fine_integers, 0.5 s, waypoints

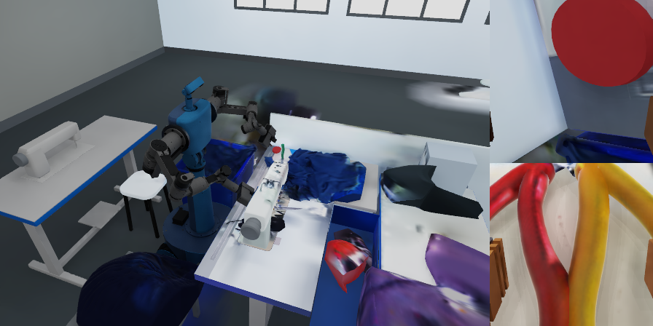R 494 -170 37, 78 23 -58, 29 -96 1, 41. L 398 392 106, 23 63 -74, -25 -70 -67, 46. Camera 870 -1473 1241, -28 78 -56, 94 34 0
49382,-16993,3742,-26619,-4036,-13683,4149,39837,39228,10627,-23760,4161,-1680,4627

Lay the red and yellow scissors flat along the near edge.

49822,-16775,2298,-26596,-3879,-13648,3967,39835,39211,10617,-23748,4175,-1670,4708
